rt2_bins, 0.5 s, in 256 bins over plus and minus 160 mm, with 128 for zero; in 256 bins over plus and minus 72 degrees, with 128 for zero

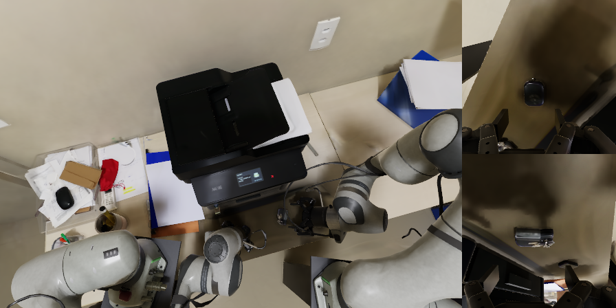R 223 -191 75, 4 71 -71, -100 7 1, 88. L 133 4 85, 19 -15 -97, 59 81 -1, 65. Camera 75 -13 1127, 35 9 -93, 11 -99 -5

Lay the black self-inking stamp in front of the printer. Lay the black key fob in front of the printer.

1 128 128 128 128 128 128 0 128 128 128 128 128 128 66
